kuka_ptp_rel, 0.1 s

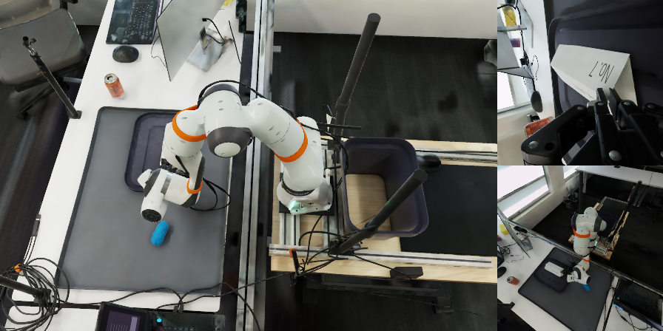R joints 5 35 7 -121 -73 111 67, -92 -516 53, -86 -4 -51, 51 1 -86, 10. Camera 609 -148 1454, -45 -3 -89, -7 100 0

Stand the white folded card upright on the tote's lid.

PTP_REL {A1 0.08, A2 -0.02, A3 -0.06, A4 0.00, A5 0.05, A6 0.01, A7 -0.02}
GRIP(0.1)
